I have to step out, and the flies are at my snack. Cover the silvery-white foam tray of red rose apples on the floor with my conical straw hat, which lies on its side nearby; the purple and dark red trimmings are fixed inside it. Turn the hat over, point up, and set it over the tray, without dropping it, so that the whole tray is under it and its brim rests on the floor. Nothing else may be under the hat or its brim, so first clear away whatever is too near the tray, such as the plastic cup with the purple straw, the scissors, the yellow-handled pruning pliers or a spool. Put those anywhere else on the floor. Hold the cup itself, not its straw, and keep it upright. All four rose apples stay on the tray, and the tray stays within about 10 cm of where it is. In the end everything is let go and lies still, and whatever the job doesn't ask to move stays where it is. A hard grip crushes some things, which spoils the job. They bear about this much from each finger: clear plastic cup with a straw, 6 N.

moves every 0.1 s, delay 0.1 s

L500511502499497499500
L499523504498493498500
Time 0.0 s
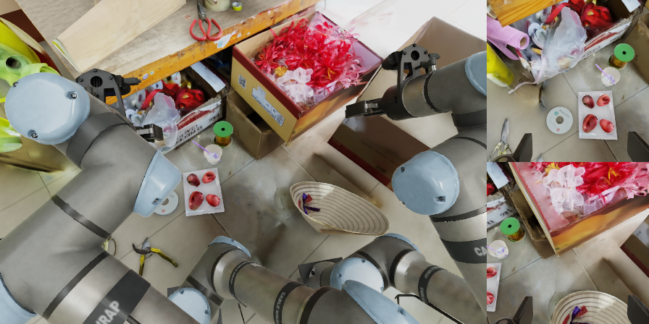C560 R583621358489586549599503517088 L443626333491589545598500519088

L499538507497489497500
L498550510496485496500
L497567513495480494500
L497582516494476493500
L497594518493472491500
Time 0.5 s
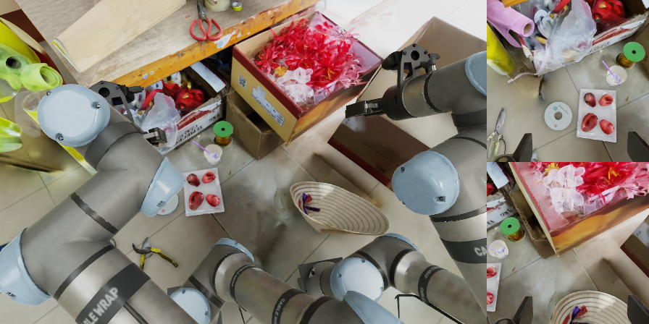C560 R583621358489586549599503517088 L443638335489591541595498531088

L497603519492469491500
L497608520491468490500
L498611520491467490500
L498612520491467490500
L498613520491466490500
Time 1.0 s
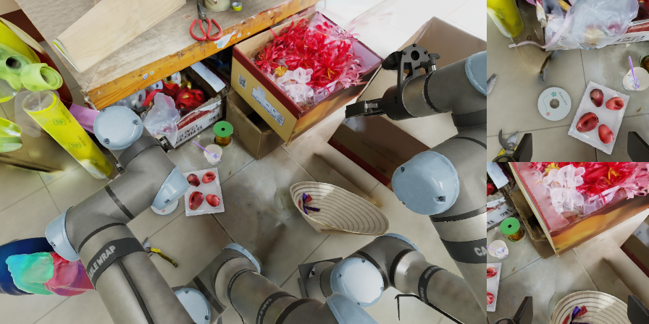C560 R583621358489586549599503517088 L441671342487595528578492562088

L498613519491466490500
L498613519491466490500
L498613519490467490500
L499613519490467490500
L499613520490467490500
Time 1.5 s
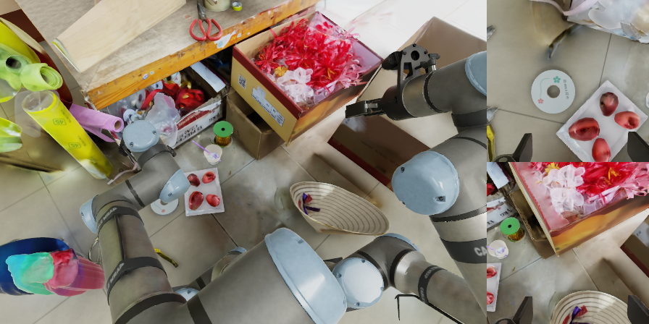C560 R583621358489586549599503517088 L440705348490599514551492586088

L499614520491466490500
L497613519491468491500
L494612519492469492500
L490604516493476493500
L486595512495482495500
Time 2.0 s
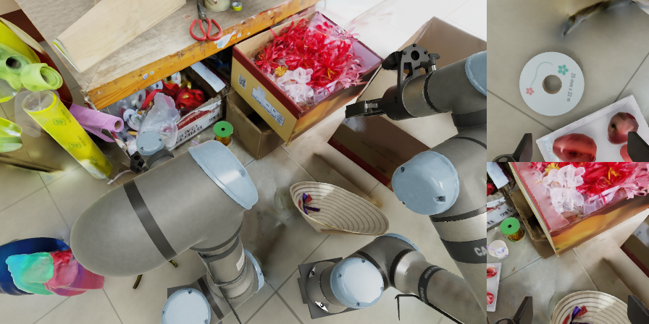C560 R583621358489586549599503517088 L439739354497600503519498598088

L485576508497489497500
L484560505498493498500
L488540503499496499500
L492524502
L495513502
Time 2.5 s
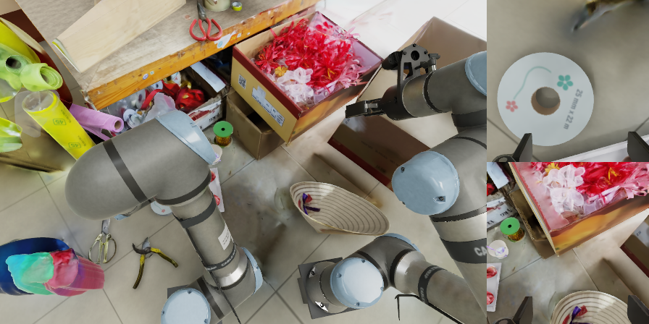C560 R583621358489586549599503517088 L435757356500600500510500599088

L497506501
L498503501
hold
hold
hold
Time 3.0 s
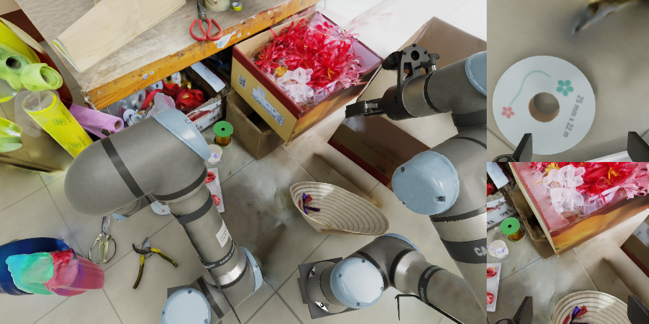C560 R583621358489586549599503517088 L434760356500600499509501600088

hold
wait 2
L498504500500500500476
L495508500500500500476
L490519500501500500476
L486528500
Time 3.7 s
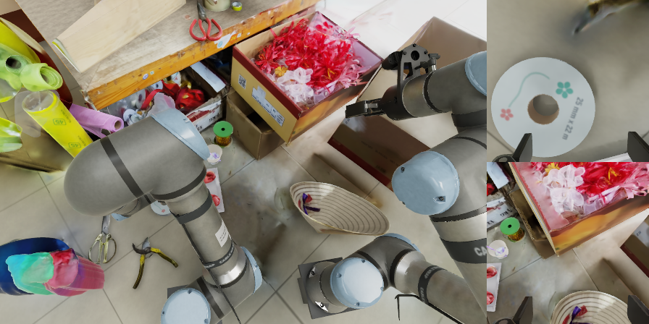C560 R583621358489586549599503517088 L434761356500600500509500600082

L487533500501501500487
L490534500
L494531500
L497527500
L499519499
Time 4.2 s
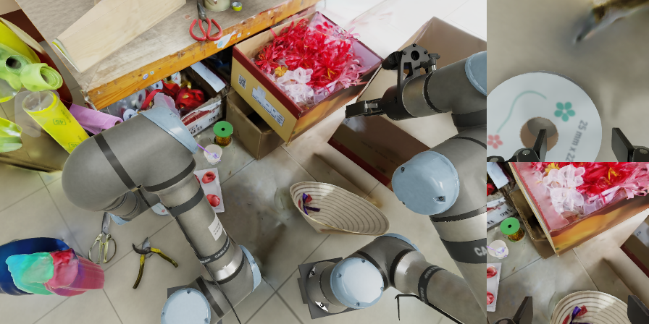C560 R583621358489586549599503517088 L431769356500600500510500600064

L499513499
L500507499500500500460
L499504500500500500460
L499502500500500500460
hold
